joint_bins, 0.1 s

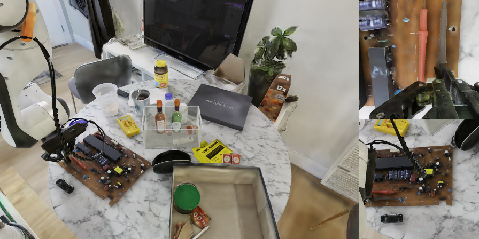R joints 0 29 23 -148 -75 162 4, 291 193 21, 0 -12 -99, -100 -1 0, 9. Camera 133 -471 745, 60 42 -68, 59 -80 3

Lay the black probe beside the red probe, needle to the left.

128 128 128 128 128 128 128 1
